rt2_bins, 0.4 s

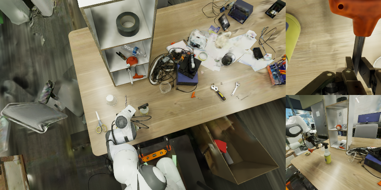R 474 164 161, 29 -9 -95, 18 98 -4, 11. Camera 239 118 1427, 26 -8 -96, -25 -97 2

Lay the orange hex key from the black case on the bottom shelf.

0 162 128 143 127 134 142 255
